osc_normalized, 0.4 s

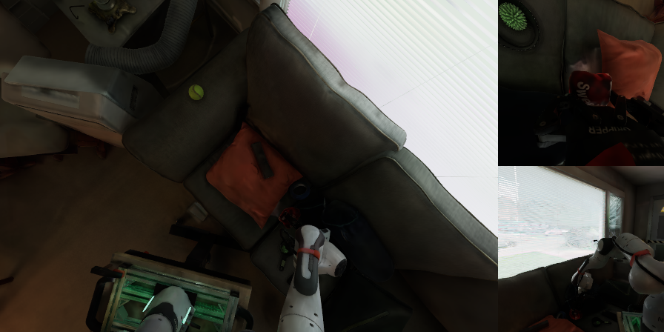R 419 -418 130, 23 42 -88, 43 77 48, 76. Camera 556 -174 1133, 7 2 -100, 24 -97 0

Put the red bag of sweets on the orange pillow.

[0.124, 0.281, 0.266, -0.002, -0.013, 0.050, 0.20]
